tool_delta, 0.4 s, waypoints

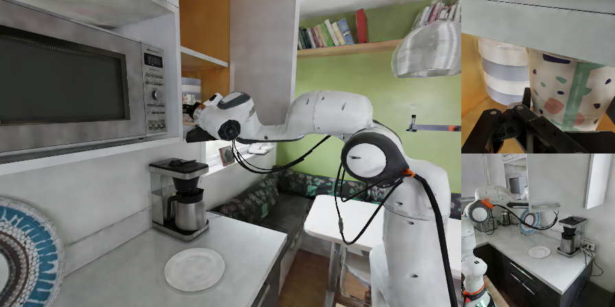R -179 -11 933, -51 -22 83, -85 0 -53, 71. Camera 613, 0 20 98, 100 -1 0

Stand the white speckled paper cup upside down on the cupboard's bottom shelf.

R499498499500500500515
